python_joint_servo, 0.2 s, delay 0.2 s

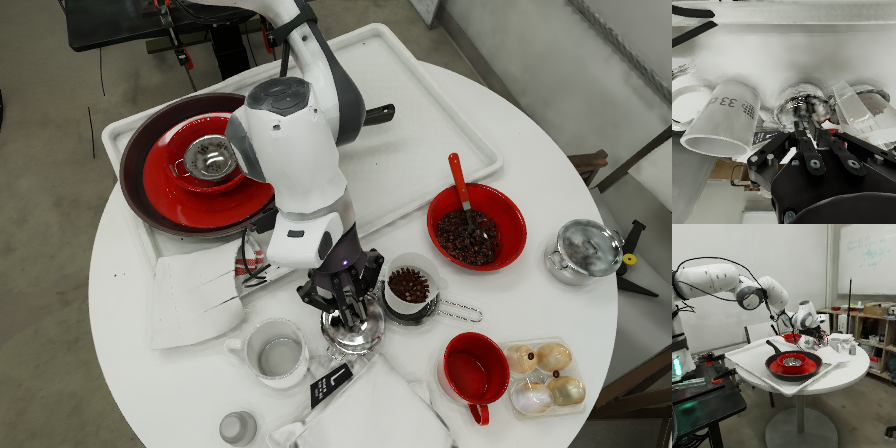R joints -11 81 22 -53 -30 161 4, 874 48 63, 50 10 -86, -18 98 0, 16. Camera 1028 -34 688, -43 15 -89, 31 95 1
arm.servo_j([-0.188, 1.410, 0.379, -0.928, -0.528, 2.810, 0.071])
arm.gripper.move(0.016)

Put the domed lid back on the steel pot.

arm.servo_j([-0.181, 1.410, 0.364, -0.923, -0.526, 2.808, 0.082])
arm.gripper.move(0.000)
